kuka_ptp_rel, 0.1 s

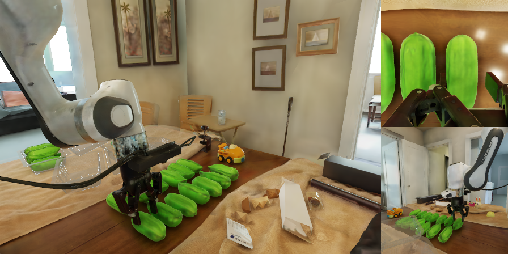R joints 14 12 -7 -143 -25 153 -70, 467 36 51, 4 -20 -98, -98 -18 -1, 55. Camera 201 -448 435, 64 72 -27, 75 -66 -2

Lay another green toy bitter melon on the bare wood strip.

PTP_REL {A1 0.55, A2 -2.08, A3 1.14, A4 0.32, A5 2.21, A6 -2.63, A7 1.10}
GRIP(55.2)
